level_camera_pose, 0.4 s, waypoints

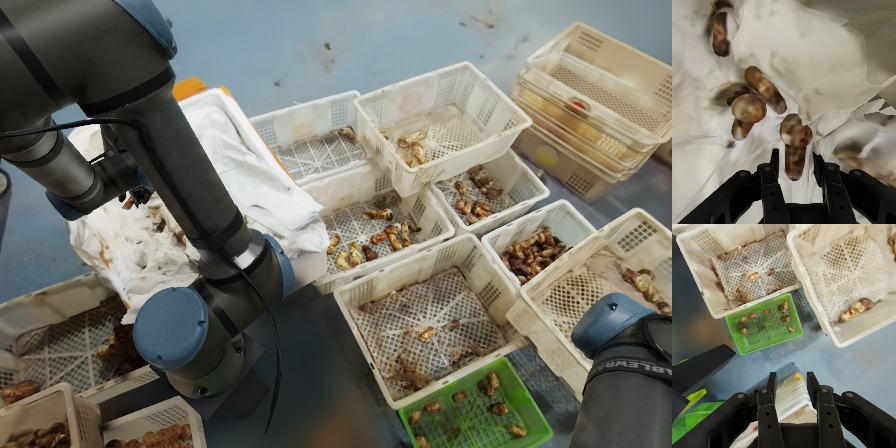R 466 679 80, 0 100 0, 100 0 8, 40. L -535 858 597, -30 95 -5, 91 27 -32, 40. Camera 1250, 0 85 52, 100 0 0
R617670270500600500600500508040 L366715399470595495591527468040

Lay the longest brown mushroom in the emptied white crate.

R616670270500600500600500509040 L366716399470595496591528469024
